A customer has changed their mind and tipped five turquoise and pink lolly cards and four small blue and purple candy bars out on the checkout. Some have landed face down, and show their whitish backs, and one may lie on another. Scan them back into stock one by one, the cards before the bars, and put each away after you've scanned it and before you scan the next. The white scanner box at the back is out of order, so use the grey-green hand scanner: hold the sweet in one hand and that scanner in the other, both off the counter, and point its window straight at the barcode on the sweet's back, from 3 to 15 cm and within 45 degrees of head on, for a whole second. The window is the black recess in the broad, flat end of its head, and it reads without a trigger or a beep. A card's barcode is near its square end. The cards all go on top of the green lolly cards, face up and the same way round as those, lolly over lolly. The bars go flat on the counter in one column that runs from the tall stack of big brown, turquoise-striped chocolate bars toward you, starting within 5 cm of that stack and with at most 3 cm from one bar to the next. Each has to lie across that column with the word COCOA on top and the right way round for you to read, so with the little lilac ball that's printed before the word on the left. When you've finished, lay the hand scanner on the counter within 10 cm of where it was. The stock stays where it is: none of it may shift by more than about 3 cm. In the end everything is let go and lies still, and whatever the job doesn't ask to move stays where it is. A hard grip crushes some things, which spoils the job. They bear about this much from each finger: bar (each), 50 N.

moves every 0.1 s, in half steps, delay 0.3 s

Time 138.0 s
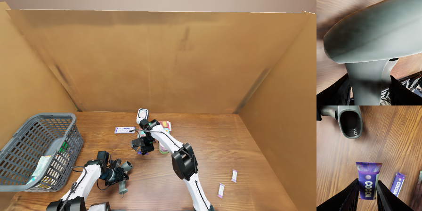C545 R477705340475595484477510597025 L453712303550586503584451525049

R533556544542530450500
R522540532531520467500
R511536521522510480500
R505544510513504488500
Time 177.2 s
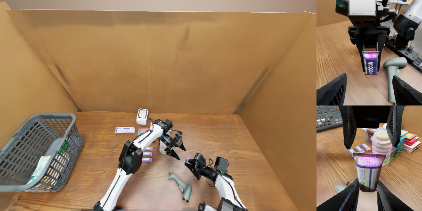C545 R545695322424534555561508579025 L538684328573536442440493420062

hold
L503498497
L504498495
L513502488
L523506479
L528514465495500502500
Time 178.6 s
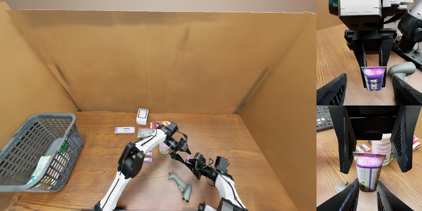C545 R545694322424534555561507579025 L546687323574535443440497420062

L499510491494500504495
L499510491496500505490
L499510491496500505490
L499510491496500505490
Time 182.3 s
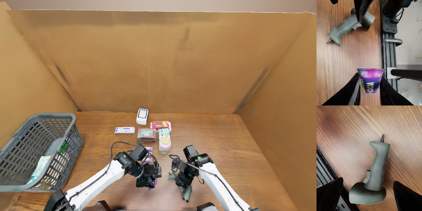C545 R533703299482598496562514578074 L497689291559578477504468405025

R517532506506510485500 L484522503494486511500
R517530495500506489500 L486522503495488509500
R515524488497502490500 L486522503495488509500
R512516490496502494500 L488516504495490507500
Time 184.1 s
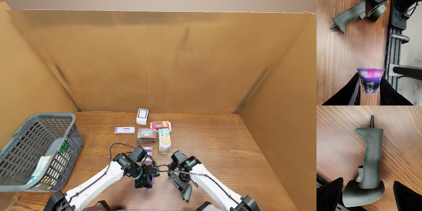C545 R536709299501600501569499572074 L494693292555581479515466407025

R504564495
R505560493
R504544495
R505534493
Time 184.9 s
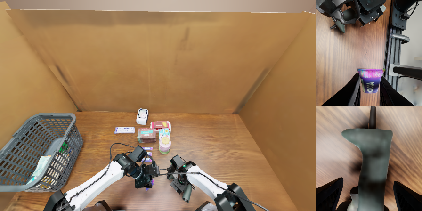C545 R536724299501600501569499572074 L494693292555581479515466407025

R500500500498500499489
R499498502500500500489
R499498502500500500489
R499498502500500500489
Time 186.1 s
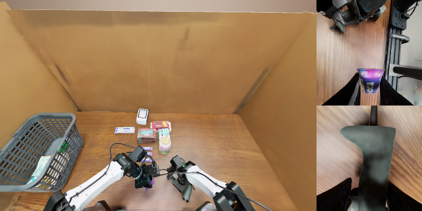C545 R536724299501600500570499572049 L494693292555581479514466407025

R499498504
R499498504
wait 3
R493476512505500504500
R488452521511500506500
R485434522512502509500
R486426520509506510500
R474448529500528517500
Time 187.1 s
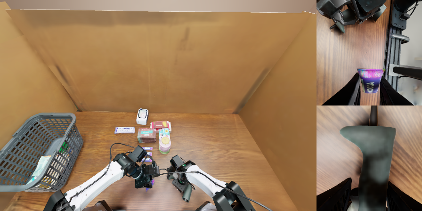C545 R536722299502600499570499572049 L494693292555581479514466407025

R462470539493550525500
R448488547479578535500
R438498545468594541500
R435500542466596541500
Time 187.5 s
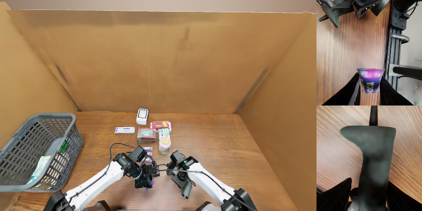C545 R533713304497600501576501565049 L494693292555581479514466407025

R436496536464592540500
R450494520472568530500
R464494512479546522500
R477492504487528517500
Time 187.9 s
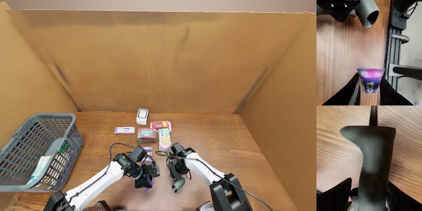C545 R526714311481598491595521524049 L494693292555581479514466407025

R483492506493516512500
R487492506498510512500
R489492507498508510500
R490492505498506510500
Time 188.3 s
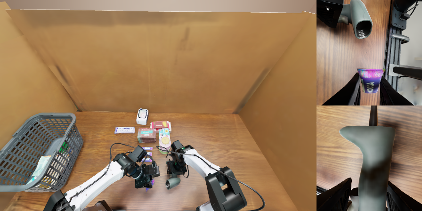C545 R523714312474596487596527505049 L494693292555581479514466407025

R490492505499506508500
R492494505500504506500
R494494504
R497496503
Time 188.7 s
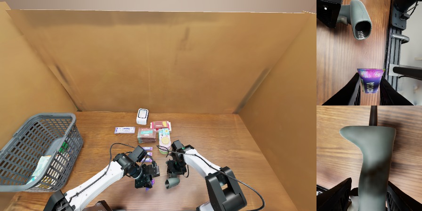C545 R522714312471595487596529503049 L494693292555581479514466407025

hold
hold
hold
hold
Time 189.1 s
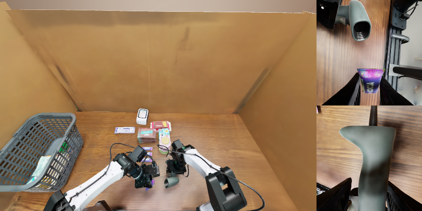C545 R522714313469594487595531502049 L494693292555581479514466407025

hold
R515498499499506502500 L500506506502500505500
R530498498499514502500 L497512514504500512500
R546496496499522504500 L488538549512502536500
R552496485499526504500 L482562583522504561500
R538502478495518502500 L475584614533512585500
R517506477496508500500 L465594628540520598500
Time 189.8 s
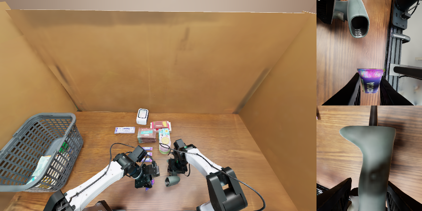C545 R525713315467594490594533495049 L493694294551583480516468407025

R505508476494500500500 L457596638547528603500
R505510474494500500500 L452592640548534605500
R505508476 L454570617542532588500
R505510476 L461550599537530571500
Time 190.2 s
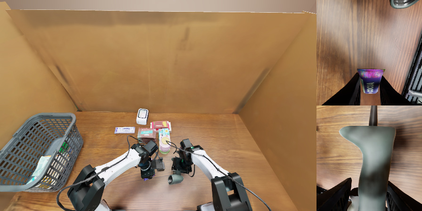C545 R530712316465594494593534488049 L491709311509599489518487402025

R503506482 L471532566527520548500
R502502488 L484526543519514530500
R500500494 L491530524513508518500
L496534516508506512500
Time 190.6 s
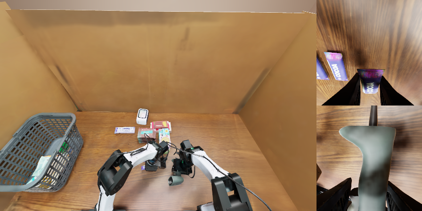C545 R530713314465593492593533487049 L486720324473596505505506400025

L495532507504506512500
L490528498499504515500
L490522498500504513500
L492516499500504511500
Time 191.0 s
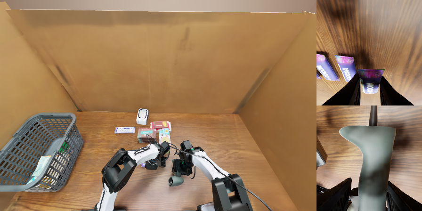C545 R530713313465593492593534487049 L486723327470595510503511401025

L492514499502504511500
L494514500502504511500
L492514499500504511500
L494512500501502509500
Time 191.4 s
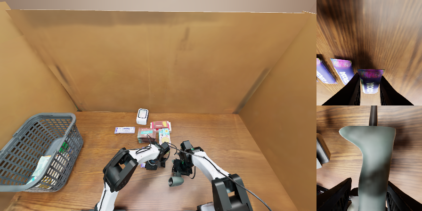C545 R530713313465593492593534487049 L485724327469595509502510401025

L496506500
hold
hold
hold
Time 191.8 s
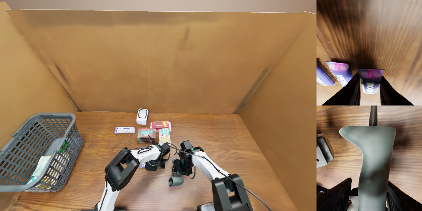C545 R530713313465593492593534487049 L485726327466593510500511401025

hold
hold
hold
L502500501501500498515
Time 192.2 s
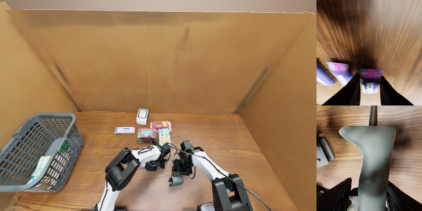C545 R530713313465593492593534487049 L484726327465593511500511401025

L502500501501500498515
L500500500500500500509
hold
hold
hold
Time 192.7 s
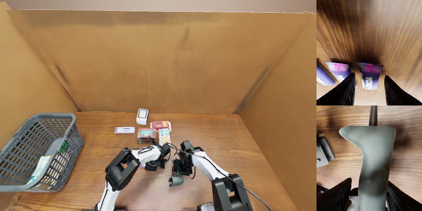C545 R530713313465593492593534487049 L484726327465593511500511401039

L508474507504500495500
L514450514507500492500
R500488500 L513428516506498489500
R500476500 L511408517504494489500
R499464504504494500500 L494420528496474482500
R492456516510490502500 L480444537488454474500
R480468520520464499500 L458470540476434472500
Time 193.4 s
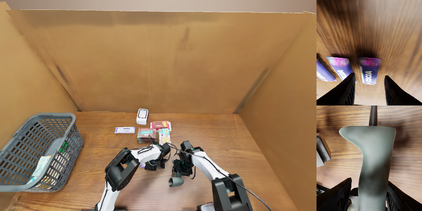C545 R531712311466593489594532486049 L484721326463593509500509400039

R468484516527440495500 L451488533468428471500
R457500506533412491500 L470504517472444477500
R456508503536396488500 L489512502478462483500
R455512507537386486500 L506504496488480487500
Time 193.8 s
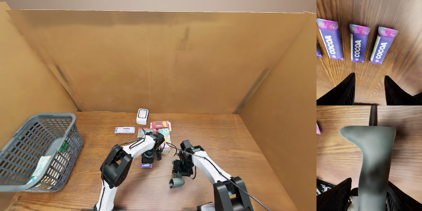C545 R528709309468594487595532498049 L476714333471595490528499404039

R456516509537382486500 L511500498493488491500
R455518511537380486500 L508496501496492492500
R455518511537378486500 L505496504498494495500
R455518511535378487500 L505494504498494495500
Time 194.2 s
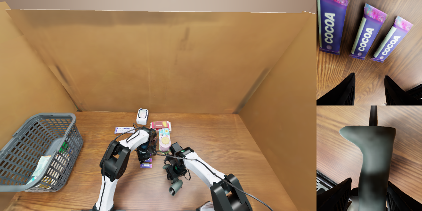C545 R520711305480597485582525551049 L474717332478595478541489410039

R453516512533378487500 L502494505500494496500
R457514514530384488500 L502494505500494496500
R456512516528392487500 L502494505500496496500
R469512520523420489500 L502494505
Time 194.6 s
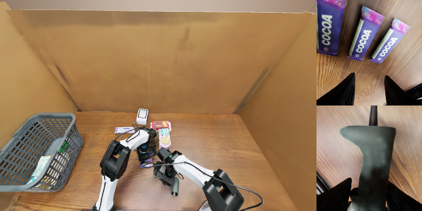C545 R513715301492599490537512592049 L474717332479595477542488410039

R476512523520446492500 L502494505
R486520527515468495500 L501496503
R489530524512480496500
R496534518508488495500
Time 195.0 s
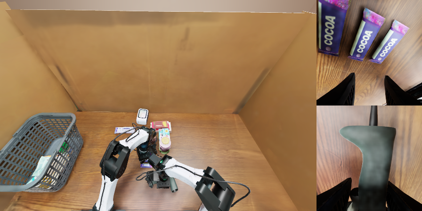C545 R508718300499600496495504600049 L474716333481595477543487411039

R503534510505492493500
R509526505503494492500
R507518505505494493500
R506512507505494493500
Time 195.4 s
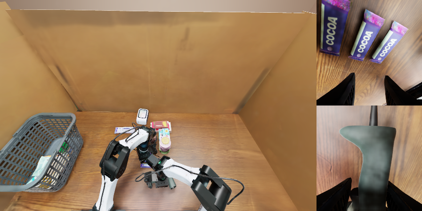C545 R506721302497600499490501599049 L475716333481595477543487411039

R505510508505494493500
R504510508504494495500
R504510508504494495500
R502508507504494495500
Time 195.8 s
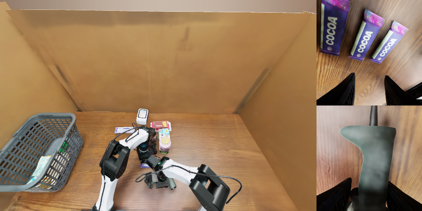C545 R507723302498600499489501599049 L475716333481595477543487411039

R503506503503496497500
hold
hold
hold
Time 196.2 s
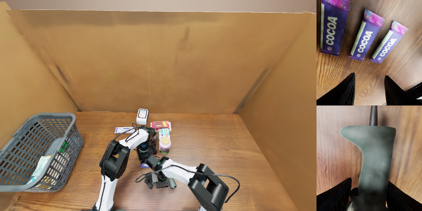C545 R507724303500600500487500599049 L475716333481595477543487411039

hold
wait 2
R500498500500500500528
R500498500500500500528
R500498500500500500515
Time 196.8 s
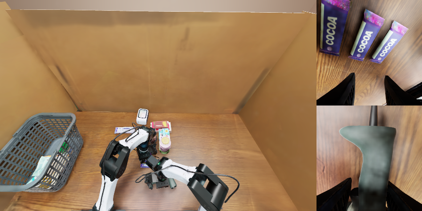C545 R507724303500600501486499599049 L475716333481595477543487411039

hold
hold
hold
R491474507503500503500
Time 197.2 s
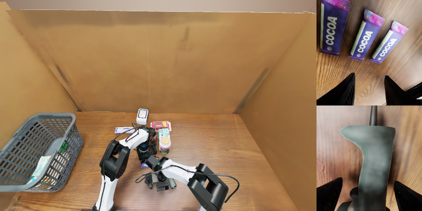C545 R507724303500600501486499599076 L475716333481595477543487411039

R482448515505500508500
R479406516508500512500
R475374521512500515500
R497374508512500513500
R517390495508500512500
R536420483504502506500
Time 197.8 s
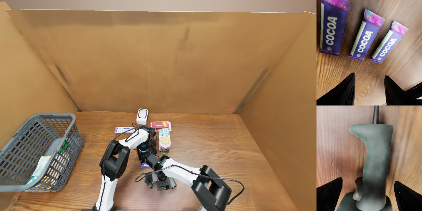C545 R508714302501600501486499599076 L475716333481595477543487411039

R538440484501502503500
R526468493500502500500
R515488499498502499500
R506496507
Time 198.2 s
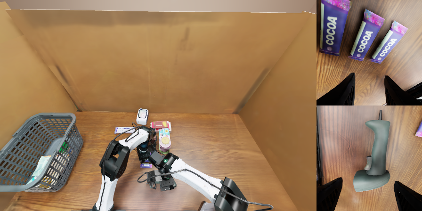C545 R513700298500600502485498599076 L475716333481595477543487411039

R504496508
R504496508
R504496508
R504496508
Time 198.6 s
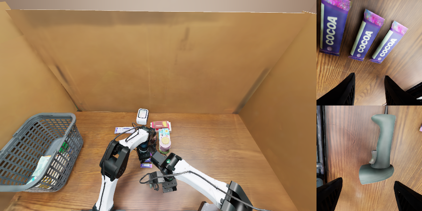C545 R515699297500600501484499599076 L475716333481595477543487411039

R504496508
R500496504
R499496504
R497496503
R497496503
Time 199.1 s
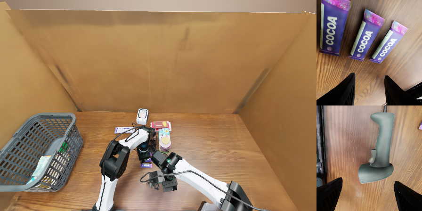C545 R516699298501600501486499599076 L475716333481595477543487411039

R497496503
R497496503
hold
hold
hold
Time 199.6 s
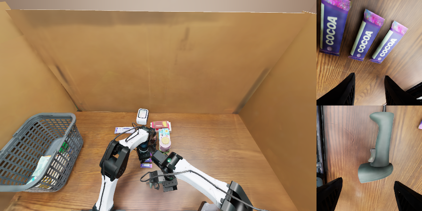C545 R515699298500600501486499599076 L475716333481595477543487411039

hold
L492488497503500499540
L485474494503500497540
L454442481503500499520
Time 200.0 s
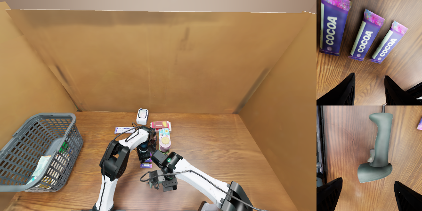C545 R515699298500600501486499599076 L475716333481595477543487411039

L423410465
L414400462505502498500
L415410464505506498500
L443444470503508499500
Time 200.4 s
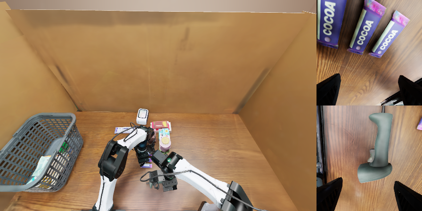C545 R515699298500600501486499599076 L468711330481594473546484412080

L467470479502508501500
L486484486503508499500
L492488486503506499500
L492488486
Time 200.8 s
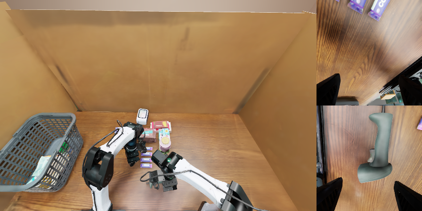C545 R515699298500600501486499599076 L458700327482595475546486412080

L493488489
L493488489
L495488492
L496488494
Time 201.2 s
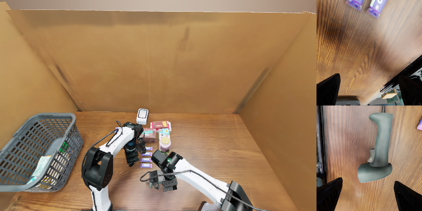C545 R515699298500600501486499599076 L458700326482595474545485412080

L497494497
hold
hold
hold
